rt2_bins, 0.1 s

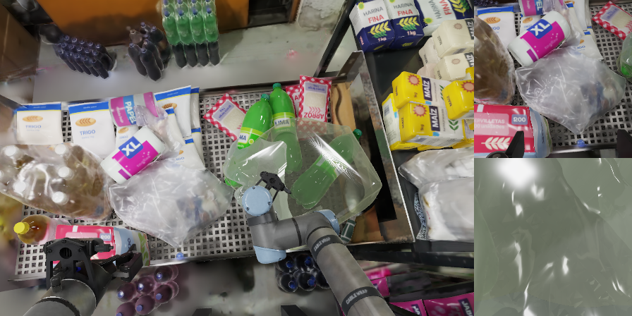R 520 -35 19, 11 -9 -99, -61 -80 0, 35. L 379 306 414, 46 0 -89, 0 -100 0, 87. Camera 365 46 1082, 29 -1 -96, -3 -100 0

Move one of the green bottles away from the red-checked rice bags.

0 124 131 128 128 128 128 152 128 128 128 128 128 128 1
